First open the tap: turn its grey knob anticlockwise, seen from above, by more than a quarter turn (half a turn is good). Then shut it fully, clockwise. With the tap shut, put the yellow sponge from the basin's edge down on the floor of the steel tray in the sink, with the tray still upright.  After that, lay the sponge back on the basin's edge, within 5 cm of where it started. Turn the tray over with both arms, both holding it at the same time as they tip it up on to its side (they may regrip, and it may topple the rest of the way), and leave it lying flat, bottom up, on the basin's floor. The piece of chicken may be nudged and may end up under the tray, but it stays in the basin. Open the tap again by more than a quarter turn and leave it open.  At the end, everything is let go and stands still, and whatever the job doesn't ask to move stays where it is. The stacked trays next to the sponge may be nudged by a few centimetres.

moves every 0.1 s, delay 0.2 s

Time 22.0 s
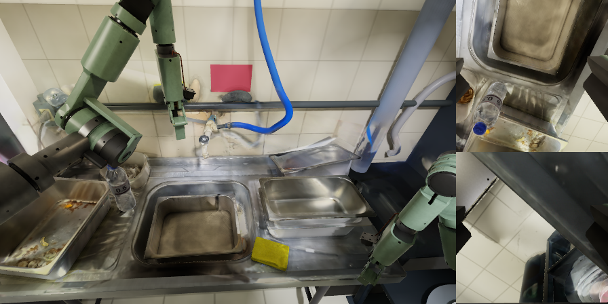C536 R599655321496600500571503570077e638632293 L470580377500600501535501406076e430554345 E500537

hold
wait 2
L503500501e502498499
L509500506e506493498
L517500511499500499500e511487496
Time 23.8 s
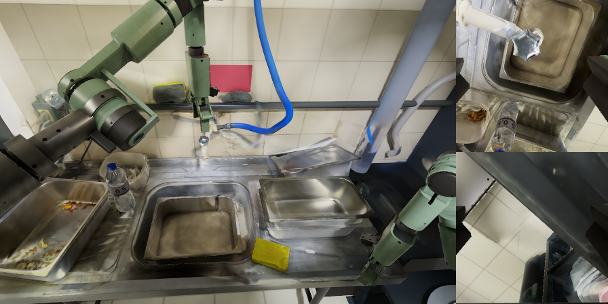C536 R599655320496600500571503570077e638632293 L484584391500600500534500406076e443540339 E500537

L502512501e499514502
L506535501e499534505
L507540500e498537504
L503521499e498520502
L500505500
hold
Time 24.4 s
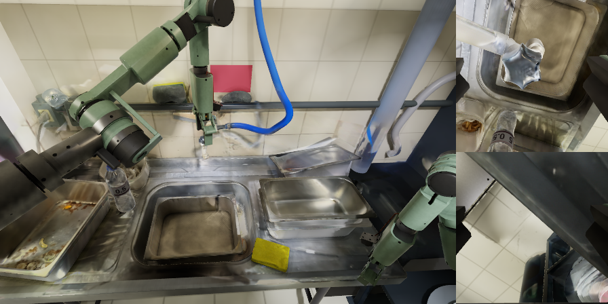C536 R599655320496600500571503570077e638632293 L486596391500600499534499406076e443547340 E500537

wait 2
L500500500501500500495
L500500500501500500495
L500501500500499500495
L500500500500499500490
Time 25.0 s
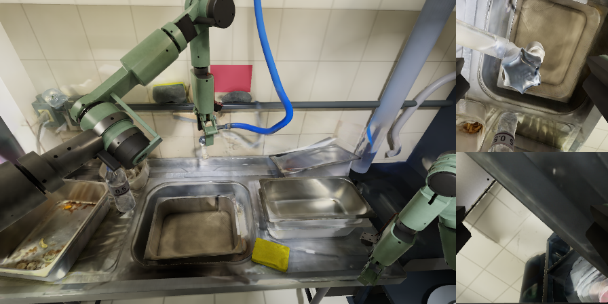C536 R599655320496600500571503570077e638632293 L487595391501600501534501406074e443548340 E500537

L500499500500500500490
L500500500500500500490
L500500500500500500490
L500500500500500500490
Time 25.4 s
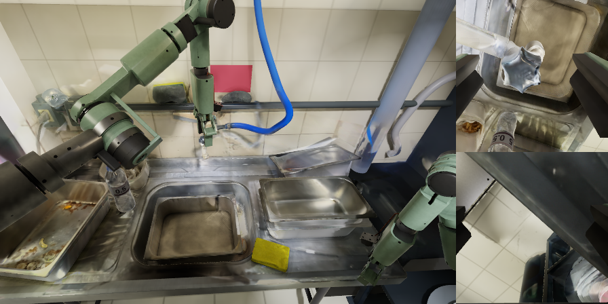C536 R599655320496600500571503570077e638632293 L486595391500600500535500406061e443548340 E500537

L500500500500500500490
L500500500500500500490
L500500500500500500490
L500500500500500500490
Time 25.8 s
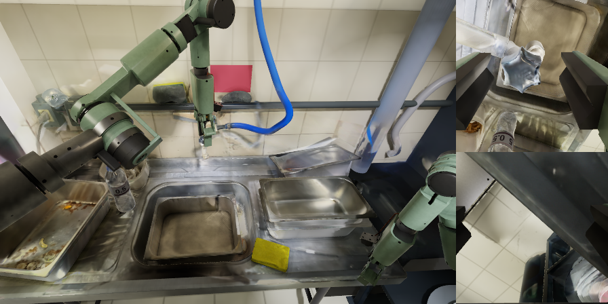C536 R599655320496600500571503570077e638632293 L486595391500600500535500406047e443548340 E500537

L500500500500500500490
L500500500500500500490
L500500500500500500490
L500500500500500500490
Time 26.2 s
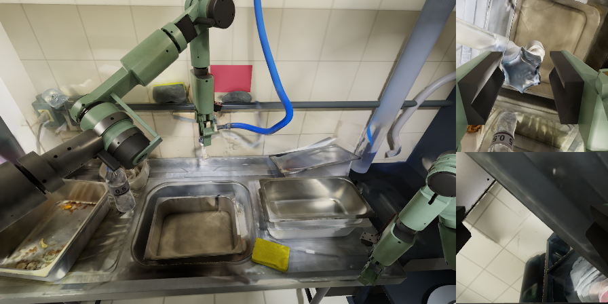C536 R599655320496600500571503570077e638632293 L486595391500600501535500406027e443548340 E500537

L500500500500500500490
L500500499500500500490
L500500499500500500495
L500500500500500500495
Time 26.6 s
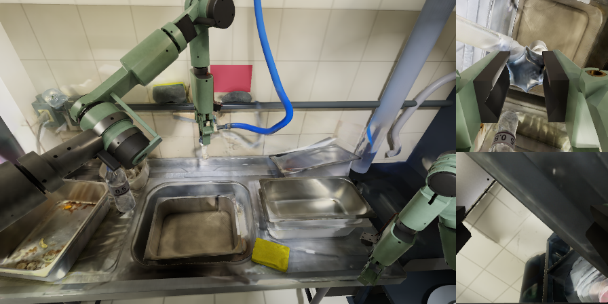C536 R599655320496600500571503570077e638632293 L486595392500600501535501406023e443548340 E500537

L500500500500477500495
L500500499500454500505
L500500500500450500500
L500500500499451500500
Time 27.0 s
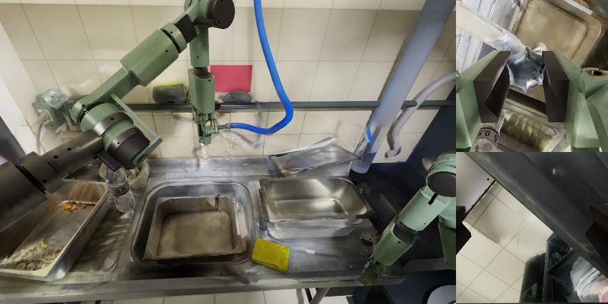C536 R599655320496600500571503570077e638632293 L486595392500600501566501425023e443548340 E500537

L501500499499450500500
L501500499500450500500
L501500499500451500500
L501500499500451500500e498497501
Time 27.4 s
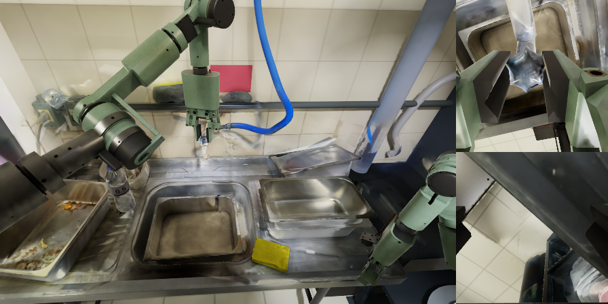C536 R599655320496600500571503570077e638632293 L485595393499600501600501496023e444548339 E500537

L501500499500450500500e497496501
L501501499499450500500
L501500499499451500500
L502499499500451500500
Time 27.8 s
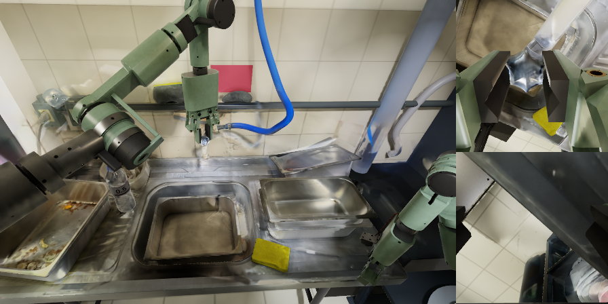C536 R599655320496600500571503570077e638632293 L485595392499600500572501569023e444548339 E500537

L501500500500450500500
L501500500500450500500
L502500500500473500500
L502500500500497500500
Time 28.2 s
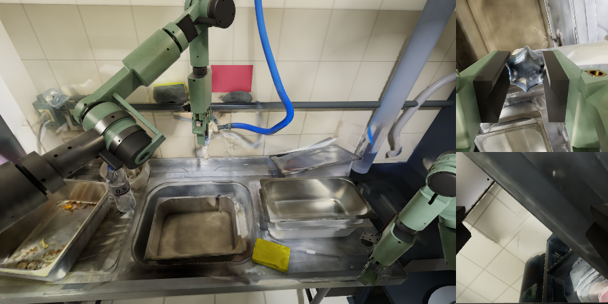C536 R599655320496600500571503570077e638632293 L484595392499600499510501599023e445548339 E500537

hold
hold
hold
L501500500500521499500
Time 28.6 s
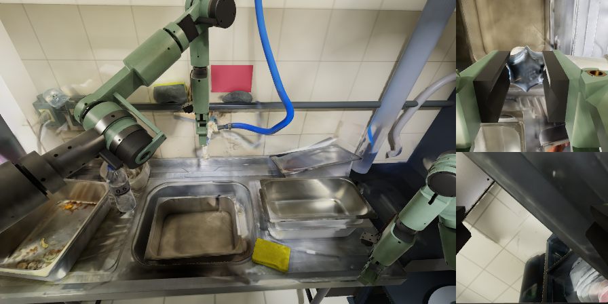C536 R599655320496600500571503570077e638632293 L484595392499600499497501600023e445548339 E500537

L501500500500542499500
L501500500500547499500
L501500500500547499500
L501500500500546499500
L501500500500546500500
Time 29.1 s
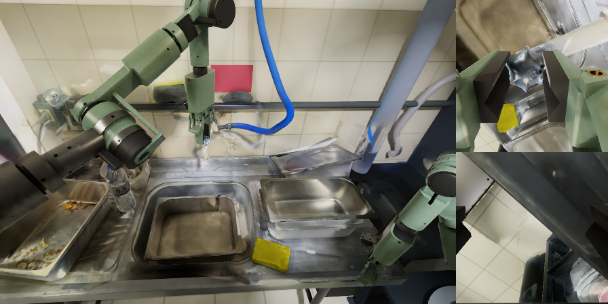C536 R599655320496600500571503570077e638632293 L485595392499600500555501584023e444548339 E500537

L501501499500546500500
L501500499499546499500
L501500499499546500500e494494502
L501500499500547500500
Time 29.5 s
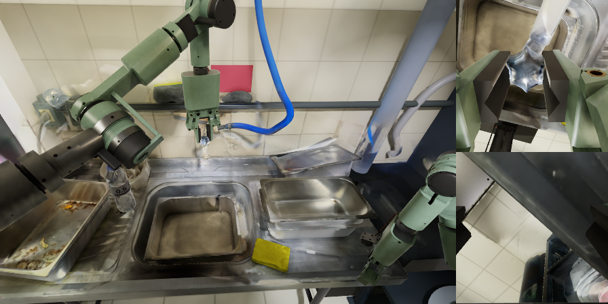C536 R599655320496600500571503570077e638632293 L485595393499600500597501525023e443547339 E500537

L500500500500547500500
L500501499499547499500
L500500499499546499500
L500500499500546500500
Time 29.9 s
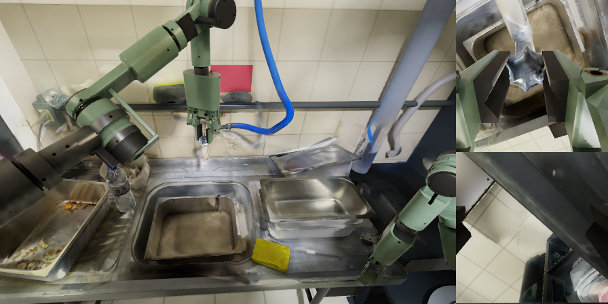C536 R599655320496600500571503570077e638632293 L486595392499600500583501445023e442545340 E500537

L500500500500546500500
L500500500500546500500
L501500500500525500523
L500500500500504500523
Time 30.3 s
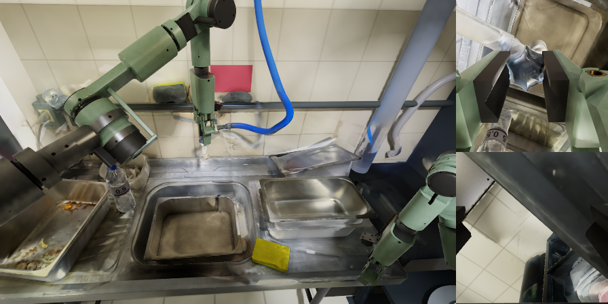C536 R599655320496600500571503570077e638632293 L486595392499600500526500403023e441545340 E500537

L500499500500500500518
L499500501500500500505
hold
hold
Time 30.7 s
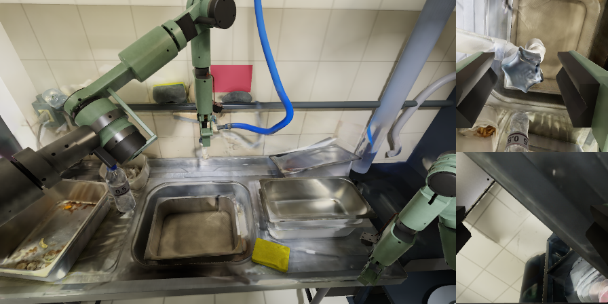C536 R599655320496600500571503570077e638632293 L486595391499600500521500402044e441545340 E500537

hold
L501494500500498500500
L501488500500496500500
L501485501500496500500
L501486501500496500500
L501490501e499488498
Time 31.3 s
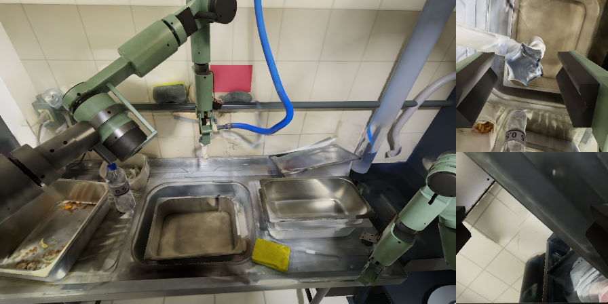C536 R599655320496600500571503570077e638632293 L486592391499600500525500403044e442542339 E500537

L501491501501498500531e500486497
L501488502500498500531
L501485503500498500522
L503484502501498500506e517473482
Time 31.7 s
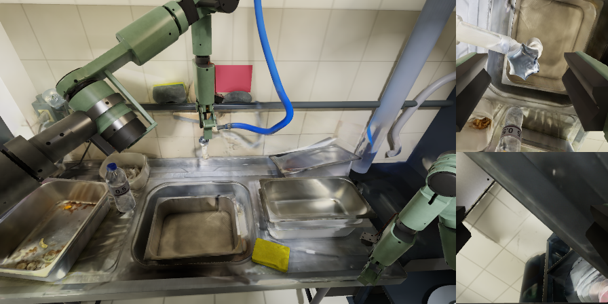C536 R599655320496600500571503570077e638632293 L487588391499600499528500404060e444535337 E500537

L503486501e512480487
L503486501500498499500
R501498499e506488488 L501485502
L502486503499498500500
